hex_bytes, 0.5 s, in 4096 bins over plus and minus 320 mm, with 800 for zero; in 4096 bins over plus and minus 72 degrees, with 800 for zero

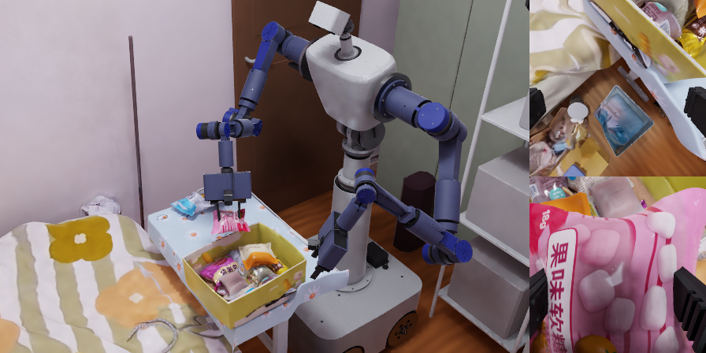R -115 1110 1383, 4 87 -49, -100 -1 -10, 56. L 145 1102 1164, -42 91 4, 10 0 99, 82. Camera 1315, 0 56 83, 100 0 0

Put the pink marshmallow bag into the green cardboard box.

83182BA7E88F81A71858C800800800800800800001
